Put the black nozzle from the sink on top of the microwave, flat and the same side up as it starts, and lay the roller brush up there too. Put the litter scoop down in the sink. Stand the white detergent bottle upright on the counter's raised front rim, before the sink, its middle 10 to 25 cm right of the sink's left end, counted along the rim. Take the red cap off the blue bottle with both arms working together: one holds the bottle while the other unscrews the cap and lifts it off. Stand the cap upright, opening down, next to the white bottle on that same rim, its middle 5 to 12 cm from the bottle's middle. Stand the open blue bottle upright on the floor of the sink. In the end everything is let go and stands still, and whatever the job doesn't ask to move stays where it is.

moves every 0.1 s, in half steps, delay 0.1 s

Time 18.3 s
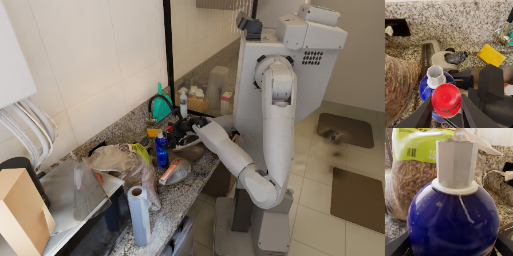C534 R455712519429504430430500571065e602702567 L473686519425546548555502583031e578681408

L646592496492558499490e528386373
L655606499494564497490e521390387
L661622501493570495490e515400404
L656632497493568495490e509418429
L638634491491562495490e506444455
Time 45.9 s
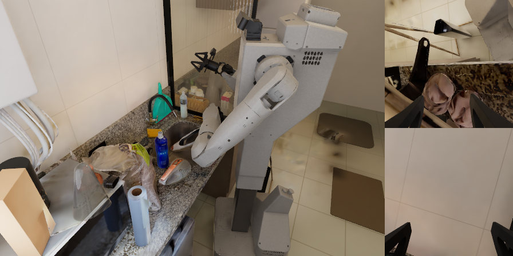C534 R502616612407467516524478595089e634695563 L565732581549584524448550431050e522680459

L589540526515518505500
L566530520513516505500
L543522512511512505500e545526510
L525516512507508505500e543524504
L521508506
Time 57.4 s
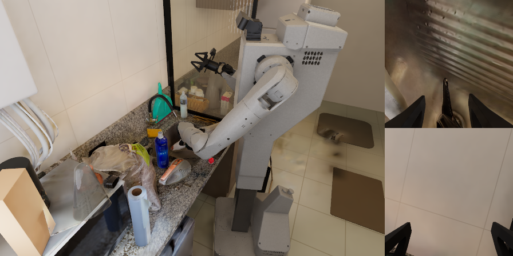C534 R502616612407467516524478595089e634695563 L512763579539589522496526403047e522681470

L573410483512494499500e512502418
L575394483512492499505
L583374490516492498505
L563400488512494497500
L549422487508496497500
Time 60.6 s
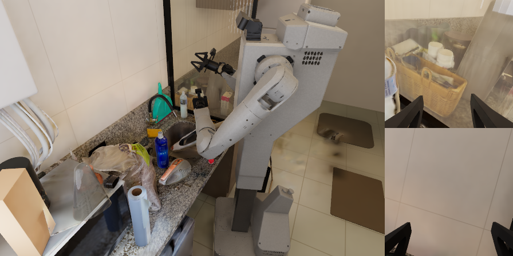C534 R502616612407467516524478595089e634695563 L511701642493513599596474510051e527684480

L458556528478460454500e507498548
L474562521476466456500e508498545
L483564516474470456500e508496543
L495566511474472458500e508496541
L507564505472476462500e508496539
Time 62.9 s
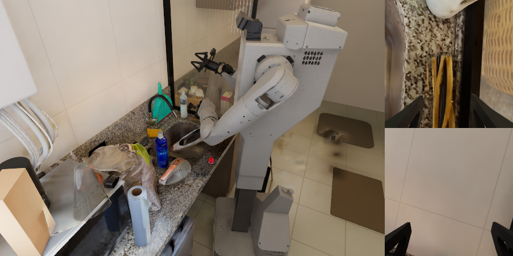C534 R502616612407467516524478595089e634695563 L513739643483577561534446577051e532682503

L499532514498500500496
L498528518
L498518520500502500493
L500514518
L499514512500500500495
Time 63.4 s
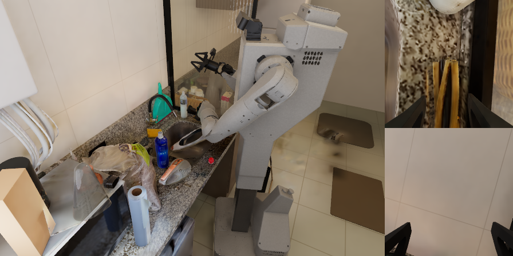C534 R502616612407467516524478595089e634695563 L512746647483577561534446577043e534681507

Re498502504 L499510506e497494508
L501506506
L498500504500502500460
L494500503500500500460
L494498501500500502469
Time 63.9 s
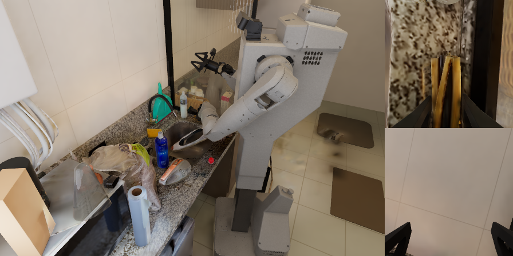C534 R502616612407467516524478595089e634695563 L514748648484578561534447578033e534681509

L496498500500500502469
L494498501500500500469
L494484499
L493472495
L493458493
L496444498
L496450498
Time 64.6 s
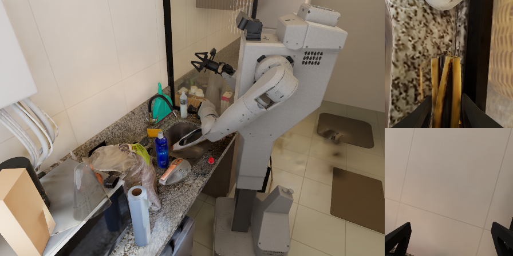C534 R502616612407467516524478595089e634695563 L513742647484578560534447578033e533680508

L498458498
L500468498
L498474498
L498486498
L498494500
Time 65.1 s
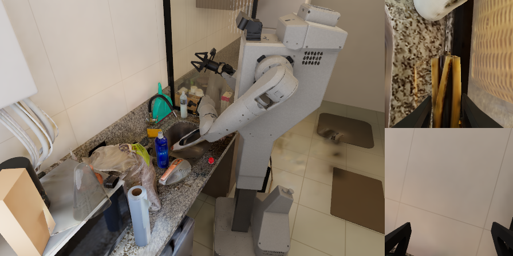C534 R502616612407467516524478595089e634695563 L513735647484578560534447578033e530680506

hold
hold
L497482486
L493466471502500500490
L485444447
L477434428
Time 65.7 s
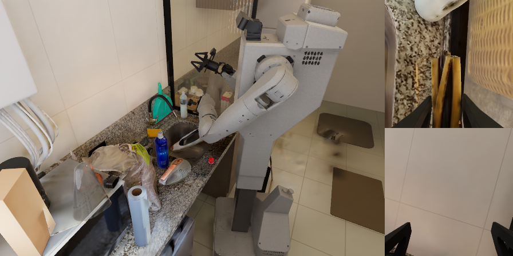C534 R502616612407467516524478595089e634695563 L513729642484578561534446577033e527679499

L476428400503506506490e435480392
L480426379503512514490e423468371
L478426353500518524490e419454349
L480428333497522528490e428446332
L485432317493526535490e435436321
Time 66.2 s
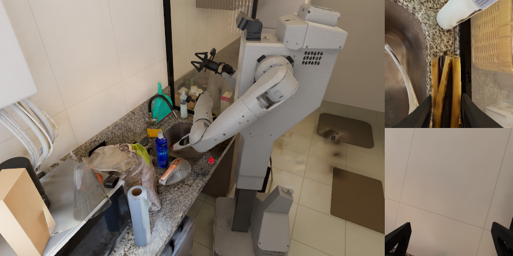C534 R502616612407467516524478595089e634695563 L509713619483575563545449573033e515674476

L485430303492528541490e444426308
L480426289492530545490e454414295
L477422277490532547490e469404280
L465416264489534549490e486392266
L458408253487536551490e507380252
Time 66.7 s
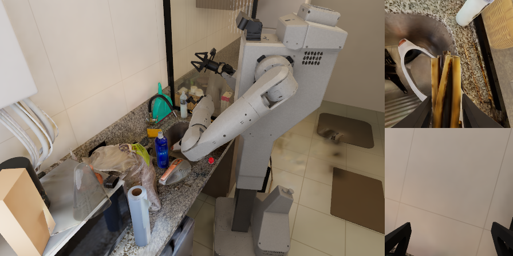C534 R502616612407467516524478595089e634695563 L507704591477574563565463567033e508664449

L443400242485536554490e525368240
L432392231483538554490e548354228
L417384221481538556490e570340224
L402378208477536556490e594326220
L383372198475536557490e612312222
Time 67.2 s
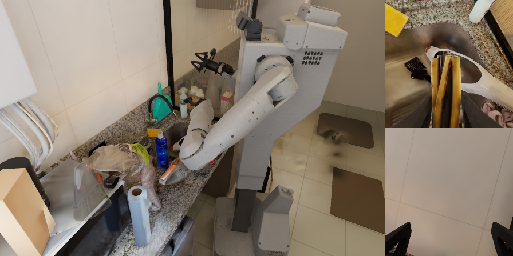C534 R502616612407467516524478595089e634695563 L499695566472571564579478558033e509651423

L366366189471534557490e631302228
L345360181467534557490e642296241
L324356175463532556490e654296258
L300354175461532556490e652304283
L278354178457530554490e649316309
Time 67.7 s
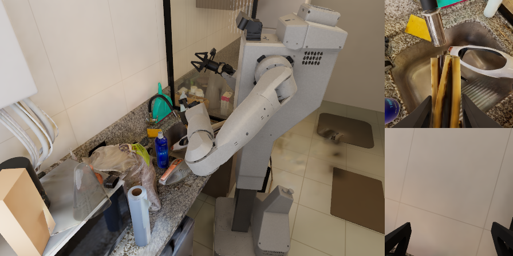C534 R502616612407467516524478595089e634695563 L485685543468570564587496548033e516634401

L257356186455530551490e631334341
L238360193452528549490e610354373
L221368207452524545490e582378408
L217378228453520539490e551404441
L232390258455518530490e516426474
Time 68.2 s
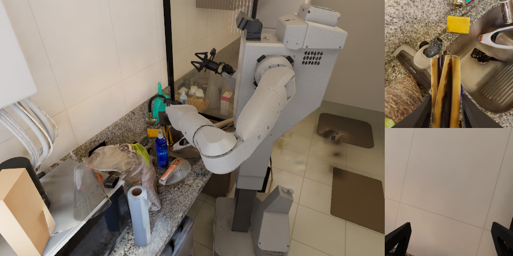C534 R502616612407467516524478595089e634695563 L455670510464573558593521531033e524616386

L251406289456516522490e484442502
L272418321461514516490e458454524
L291428347465512511490e442462540
L315446373471510507490e432472549
L341462395476508504490
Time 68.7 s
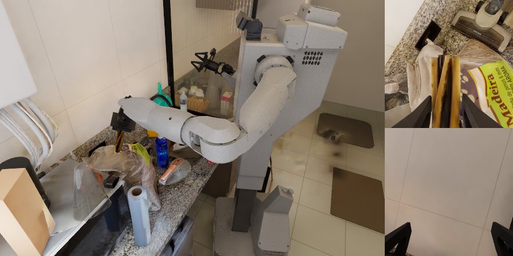C534 R502616612407467516524478595089e634695563 L409656473462583541592536513033e520607388

L366488402484502500490
L382500403488496497490
L406524402494488497490
L423538405498484496490e467528537
L444548417502486496490e477536532
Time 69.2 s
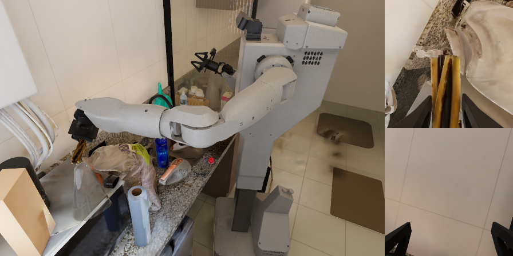C534 R502616612407467516524478595089e634695563 L382655449461586533592537513033e508605400

L459564428503486494490
L471570445501490494490
L475562466502494496490
L483546486
L487534495
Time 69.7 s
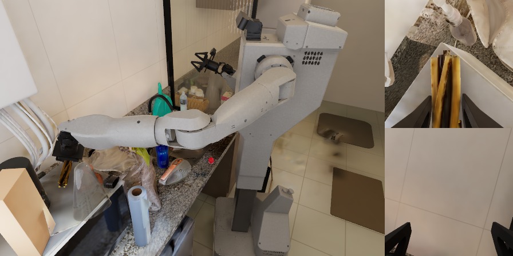C534 R502616612407467516524478595089e634695563 L374669434461587530592533522033e503611405

L494520501500502500521
L496510502500502500521
L500504500500500500519
L500504498
hold
